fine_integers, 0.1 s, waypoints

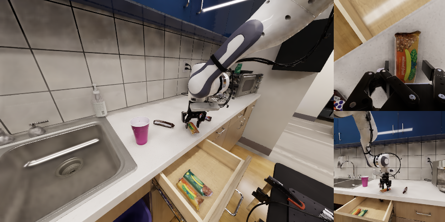R 591 -98 207, -1 0 -100, 54 84 0, 67. Camera 313 381 553, 65 -63 -42, -68 -73 3
59077,-9823,20704,-8883,-30067,-7,6677

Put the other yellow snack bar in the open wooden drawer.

58981,-9805,20586,-9062,-30048,-38,6613
